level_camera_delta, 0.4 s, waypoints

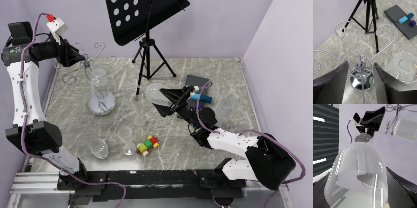R 24 631 422, -73 -34 60, -38 92 7, 76. L -287 575 575, 72 33 61, 65 -2 -76, 45. Camera 966, 2 85 52, 100 -2 0

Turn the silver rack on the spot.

R500500500500500500480 L508517509500500500499
